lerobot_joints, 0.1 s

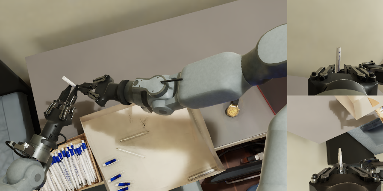R joints 32 57 -109 101 -84 -18 -11, 510 67 200, 48 72 -50, -80 59 9, 8. L joints 22 -34 58 -94 -86 -32 8, 512 81 214, 76 -65 -4, -55 -67 50, 26. Camera 152 -24 1248, 25 -8 -96, -32 -95 0
{"right_j1.pos": 31.5, "right_j2.pos": 57.0, "right_j3.pos": -109.5, "right_j4.pos": 101.4, "right_j5.pos": -84.0, "right_j6.pos": -18.3, "right_j7.pos": -11.0, "right_grip.pos": 9, "left_j1.pos": 22.0, "left_j2.pos": -33.6, "left_j3.pos": 57.7, "left_j4.pos": -94.5, "left_j5.pos": -85.9, "left_j6.pos": -31.9, "left_j7.pos": 8.4, "left_grip.pos": 29}

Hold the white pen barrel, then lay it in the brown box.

{"right_j1.pos": 31.5, "right_j2.pos": 57.0, "right_j3.pos": -109.5, "right_j4.pos": 101.4, "right_j5.pos": -84.0, "right_j6.pos": -18.3, "right_j7.pos": -11.0, "right_grip.pos": 0, "left_j1.pos": 23.2, "left_j2.pos": -34.3, "left_j3.pos": 55.5, "left_j4.pos": -93.8, "left_j5.pos": -84.9, "left_j6.pos": -30.7, "left_j7.pos": 8.1, "left_grip.pos": 25}
